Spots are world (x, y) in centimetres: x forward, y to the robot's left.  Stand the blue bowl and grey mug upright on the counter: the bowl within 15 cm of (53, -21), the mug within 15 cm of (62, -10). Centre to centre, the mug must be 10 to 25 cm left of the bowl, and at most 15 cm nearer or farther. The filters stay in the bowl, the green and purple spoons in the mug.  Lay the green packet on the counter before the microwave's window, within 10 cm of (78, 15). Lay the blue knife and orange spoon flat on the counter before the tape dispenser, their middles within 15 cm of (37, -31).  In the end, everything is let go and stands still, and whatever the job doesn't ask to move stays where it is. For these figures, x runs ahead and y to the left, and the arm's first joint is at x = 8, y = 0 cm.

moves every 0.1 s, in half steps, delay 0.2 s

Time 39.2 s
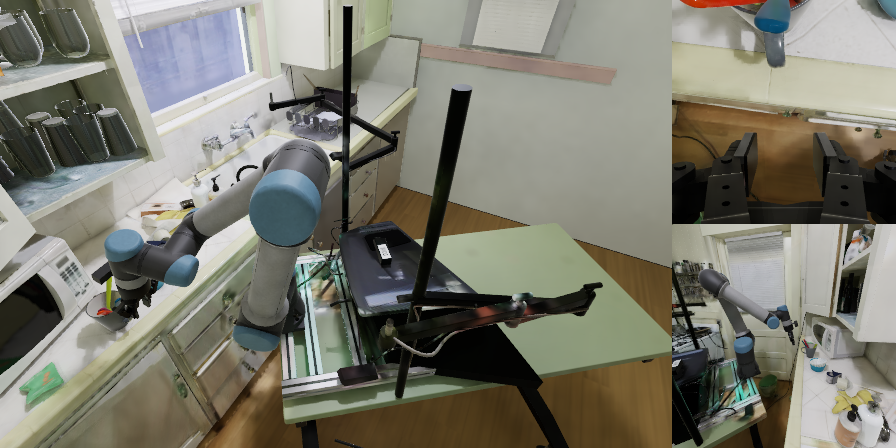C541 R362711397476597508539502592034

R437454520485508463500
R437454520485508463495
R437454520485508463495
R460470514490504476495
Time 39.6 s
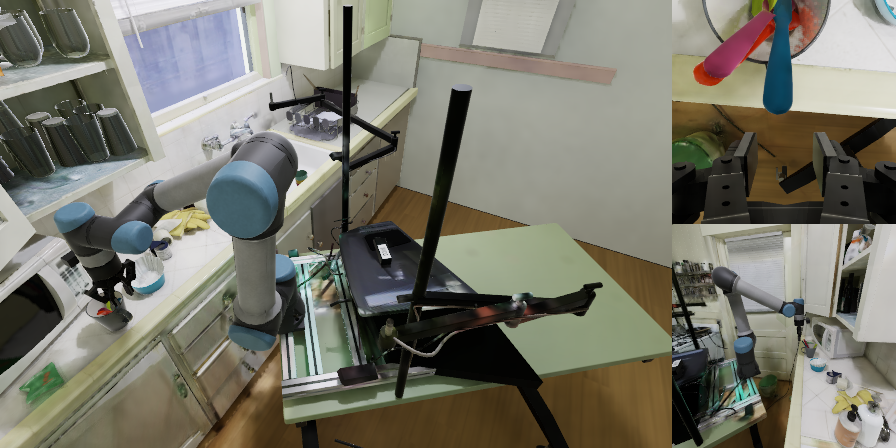C541 R351703400500600499543501590034

R481488507494502489500
hold
hold
hold
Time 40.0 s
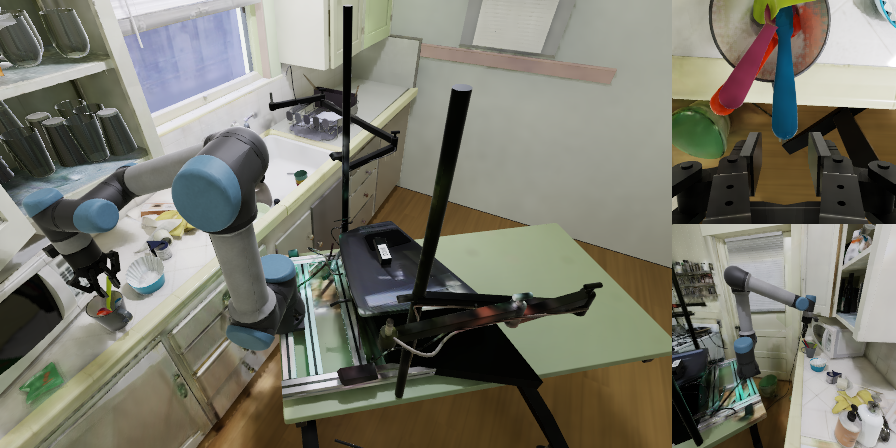C541 R344698402513599493545500589029

hold
R501512502
R501524502
R500534500
R500534500
R500534500499500503500
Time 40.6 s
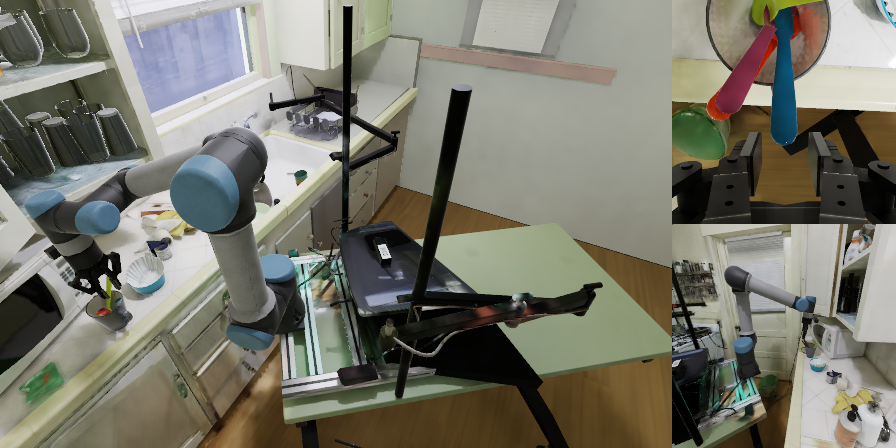C541 R344701403513599493546500589029

R502536499
R502532499
R502526499
R502522499
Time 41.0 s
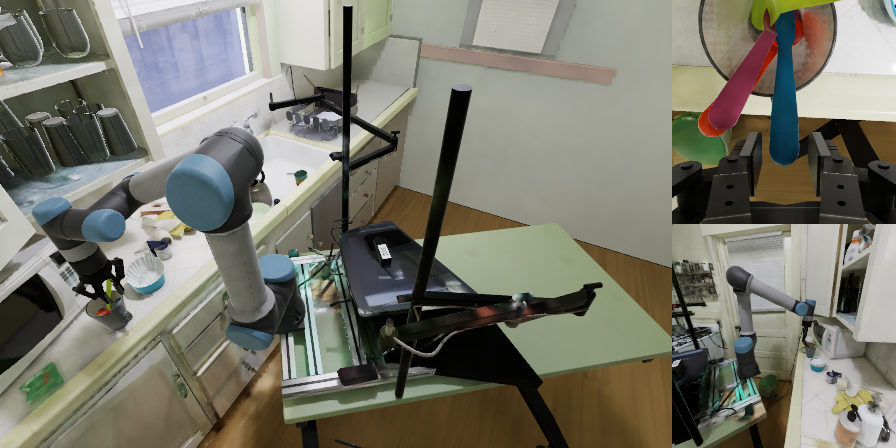C541 R344706403512599493546501589029

R502518499
R502514499
R502506499499498498471
R502504499499498498471
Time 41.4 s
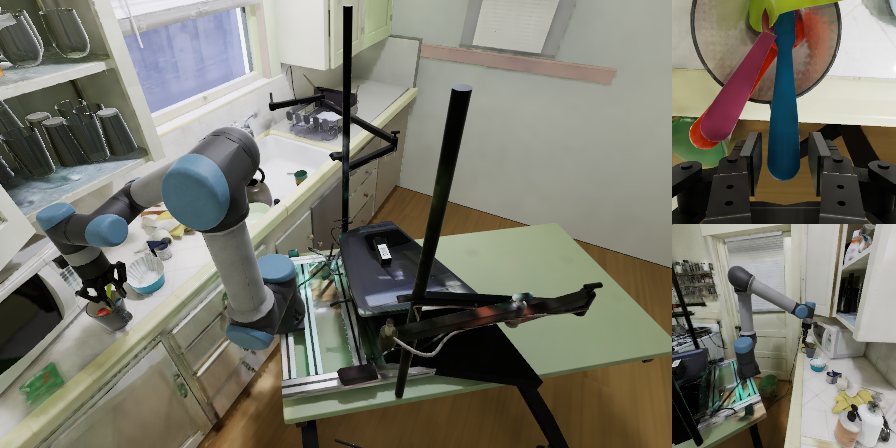C541 R344709403512599493546501589029

R502502499499500498472
R502502499500500500482
R502502499500500500482
R502502499500500500482
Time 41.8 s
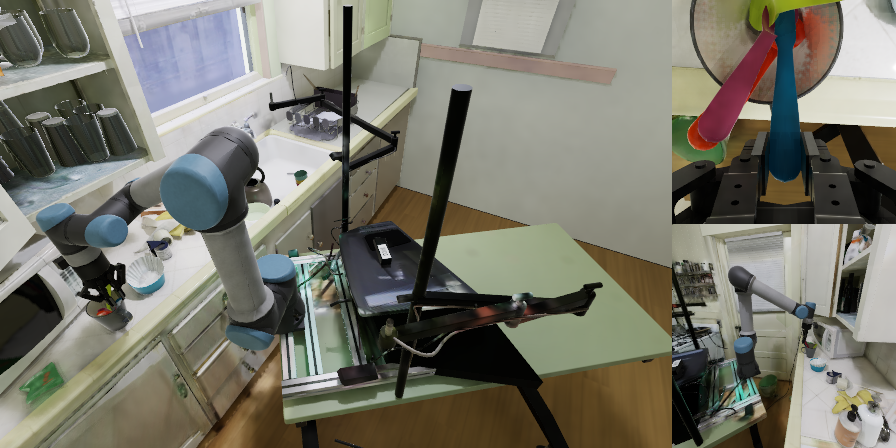C541 R344710403512599492545501589018

hold
hold
hold
hold
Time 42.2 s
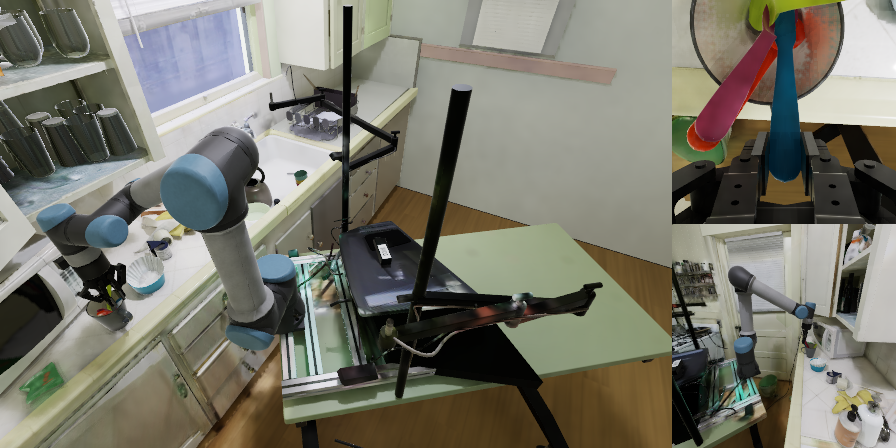C541 R344710403512599492545501589018

R507488495
R514474493
R522464490
R519462489
R535434479
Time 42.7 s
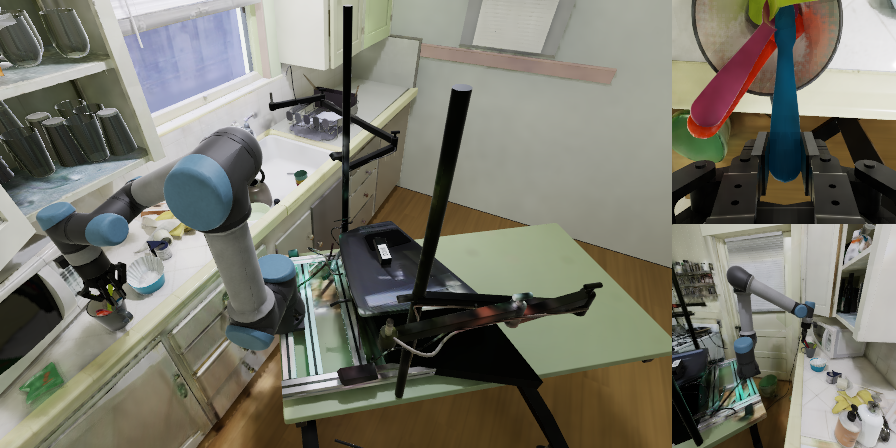C541 R346707402513599492546501589018

R551406471
R564382471503502501490
R562380478503504503490
R544394512513518506490
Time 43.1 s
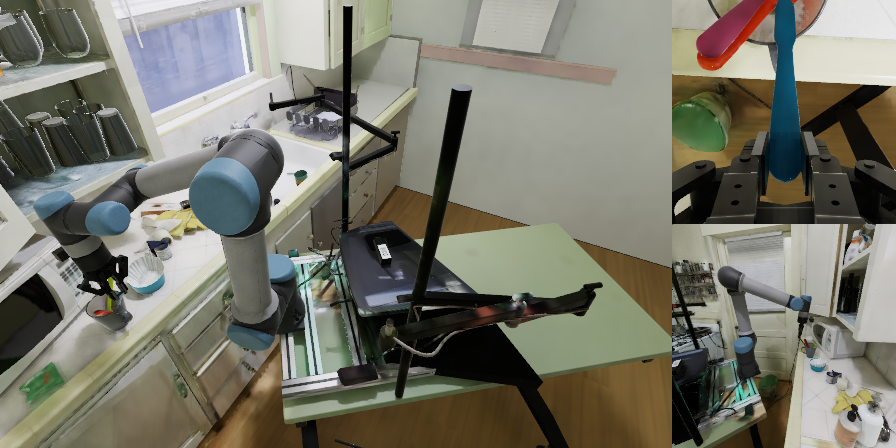C541 R353696399513599492546501589018

R527410541519528510490
R511432568525538510490
R506440572525538510490
R503448575524540508490
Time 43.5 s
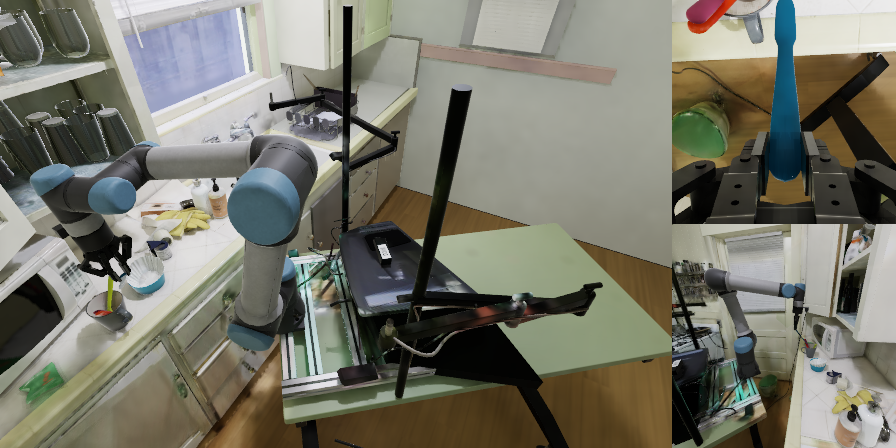C541 R361678402509600499556496583018

R502448573525538510490
R503448575525538510490
R503446575525538510490
R501444576525540510490
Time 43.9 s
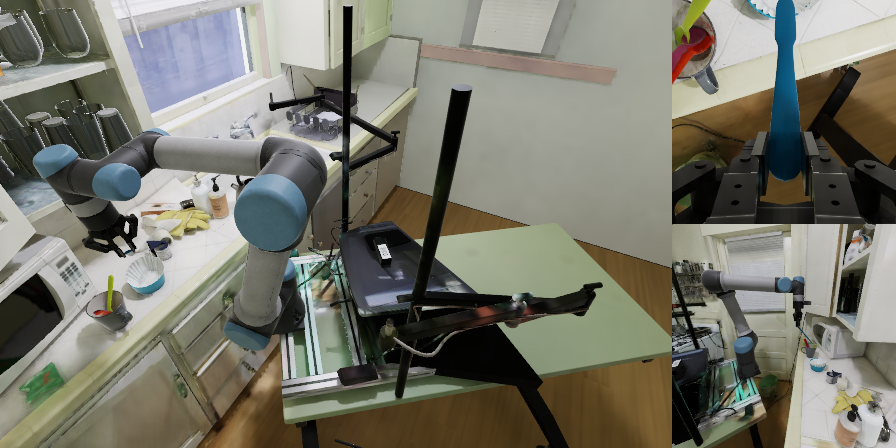C541 R362669415505599512574488566018

R503444575525538510490
R503446575525538510490
R506446576525538510490
R503446575525540510490
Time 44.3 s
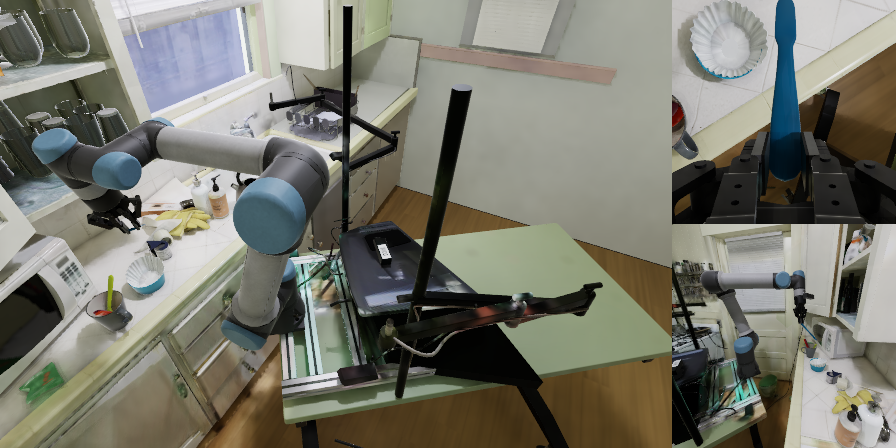C541 R363661428504596526588484544018

R503446575525538510490
R503448575525538510490
R505448575525538510490
R502464548515526507490
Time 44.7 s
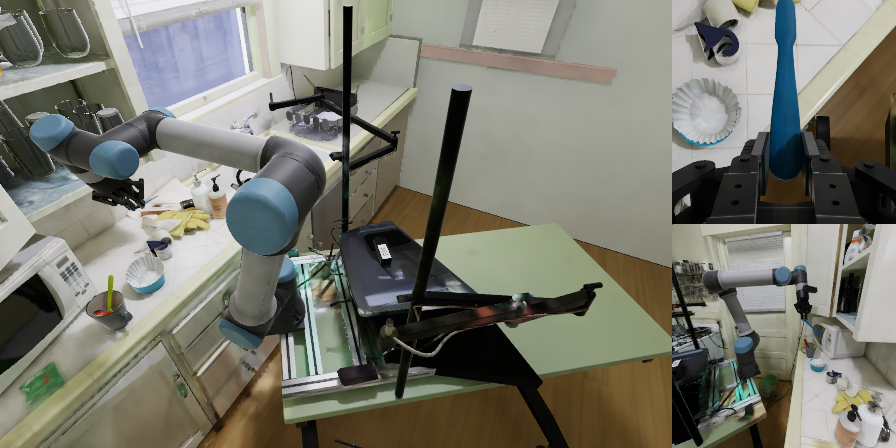C541 R364652441507592539597484519018

R500482523506512504490
R499496503
R499496503
R498496501
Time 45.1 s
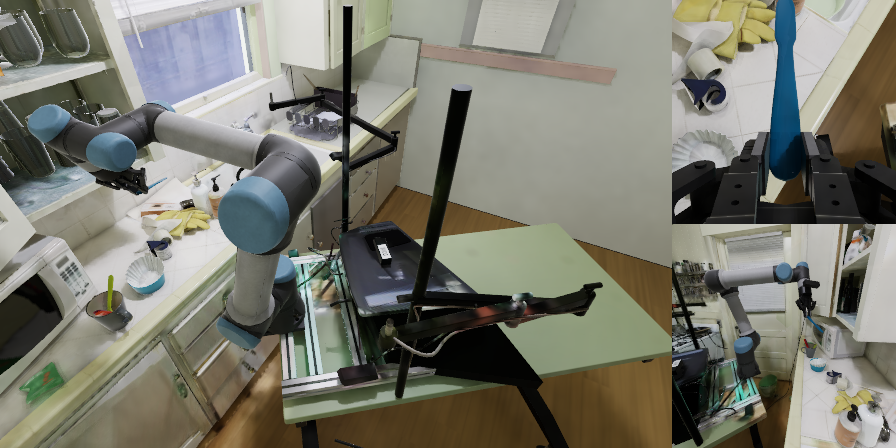C541 R364647449510588546599487504018

R498496501
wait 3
R497504503
R486522515503502501490
R471548531504506501490
R458576549507508502490
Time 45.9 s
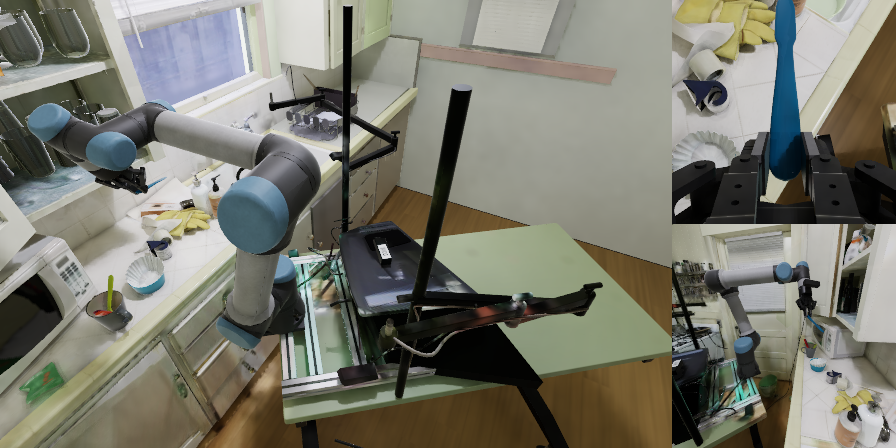C541 R364647450509588546599488504018

R452602561507512502490
R452624570508514504490
R459642576510516503490
R470654578510518503490
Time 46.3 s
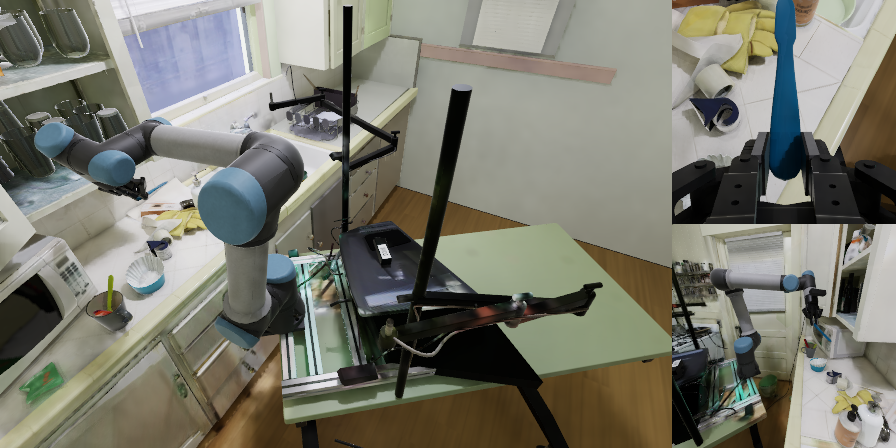C541 R355663460511586549599489497018

R483664578511518502490
R497668571512520504490
R514666563512520504490
R532660555510520505490
